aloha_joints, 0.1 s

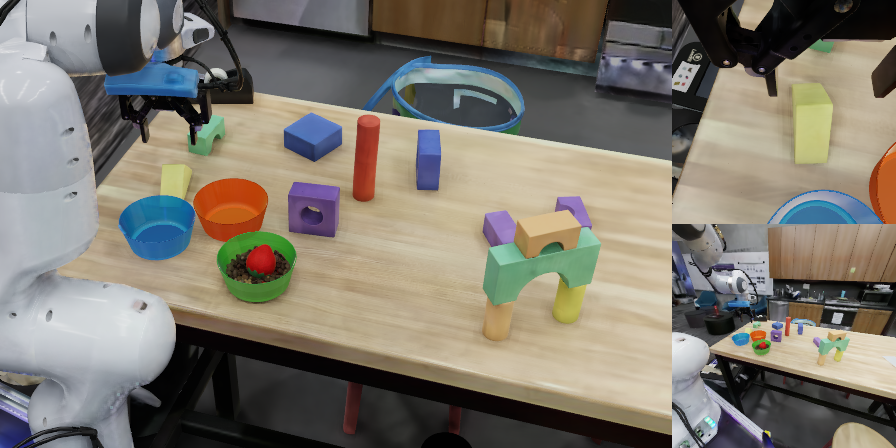R joints 17 7 7 -120 -2 128 3, 518 232 104, -1 -1 -100, 37 -93 0, 78. Camera -498 -585 983, 69 35 -64, 45 -89 0
[0.298, 0.129, 0.127, -2.092, -0.038, 2.241, 0.059, 0.87]

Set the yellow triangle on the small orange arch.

[0.299, 0.193, 0.127, -2.116, -0.052, 2.331, 0.054, 0.88]
